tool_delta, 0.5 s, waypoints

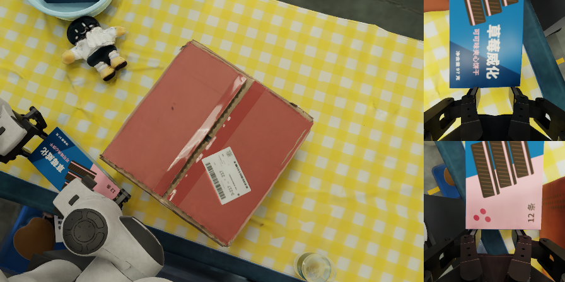R -231 1017 45, -12 98 13, 67 -1 74, 45. L -408 1012 203, 16 98 -12, -67 2 -75, 41. Camera 1102, 0 98 20, 100 0 0

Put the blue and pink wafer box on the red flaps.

R517498450501500499501 L510504455498501499500
